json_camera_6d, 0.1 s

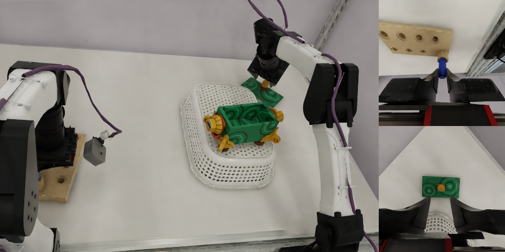R 252 -157 1135, 29 13 95, 79 52 -31, 55. L -328 87 720, -22 67 70, 11 73 -67, 21. Camera 731, 19 -68 -71
{"right": {"position": [0.252, -0.157, 1.135], "rotation": [0.537, -0.842, -0.046, 0.794, 0.523, -0.310], "gripper": 0.055}, "left": {"position": [-0.328, 0.087, 0.720], "rotation": [0.970, 0.072, 0.234, 0.107, 0.735, -0.670], "gripper": 0.021}}

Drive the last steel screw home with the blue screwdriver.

{"right": {"position": [0.252, -0.157, 1.135], "rotation": [0.537, -0.842, -0.046, 0.794, 0.523, -0.310], "gripper": 0.054}, "left": {"position": [-0.329, 0.093, 0.729], "rotation": [0.969, 0.067, 0.238, 0.112, 0.739, -0.664], "gripper": 0.000}}
